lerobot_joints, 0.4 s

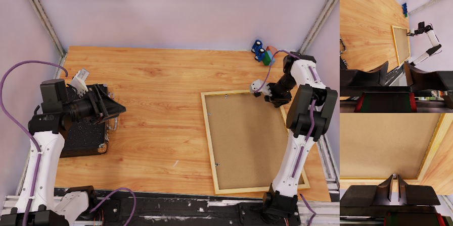R joints -12 131 109 -71 -12 -107, 432 -400 29, -1 21 -98, 100 7 1, 15. L joints 7 58 55 -38 49 -27, 256 197 253, 59 -68 -43, -13 -61 78, 51. Camera -171 12 950, 51 3 -86, 2 -100 -2
{"right_j1.pos": -12.2, "right_j2.pos": 131.4, "right_j3.pos": 109.3, "right_j4.pos": -70.9, "right_j5.pos": -11.7, "right_j6.pos": -106.6, "right_grip.pos": 16, "left_j1.pos": 6.9, "left_j2.pos": 58.0, "left_j3.pos": 55.3, "left_j4.pos": -38.0, "left_j5.pos": 48.6, "left_j6.pos": -27.4, "left_grip.pos": 55}

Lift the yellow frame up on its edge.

{"right_j1.pos": -14.3, "right_j2.pos": 115.3, "right_j3.pos": 99.1, "right_j4.pos": -70.3, "right_j5.pos": -20.0, "right_j6.pos": -96.4, "right_grip.pos": 38, "left_j1.pos": 6.9, "left_j2.pos": 58.0, "left_j3.pos": 55.3, "left_j4.pos": -38.0, "left_j5.pos": 48.6, "left_j6.pos": -27.4, "left_grip.pos": 55}
